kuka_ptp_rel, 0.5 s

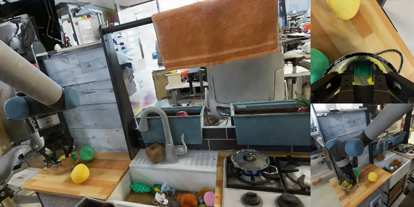R joints -157 -27 67 -117 -95 145, 629 384 41, -16 -16 -97, -84 54 5, 27. Camera 179 -294 428, 86 41 -30, 37 -91 -19

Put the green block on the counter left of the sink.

PTP_REL {A1 -0.01, A2 -2.57, A3 0.19, A4 2.36, A5 0.00, A6 0.00}
GRIP(0.4)
